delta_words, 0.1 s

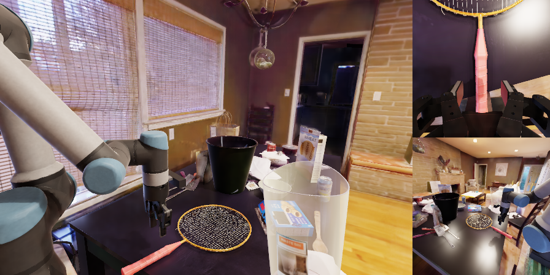R -144 426 594, 0 100 1, 66 0 -75, 51. Camera 545, 0 22 98, 100 -2 0

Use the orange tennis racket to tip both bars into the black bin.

R left 9 up 58 near 7 tipaway 0 close 1
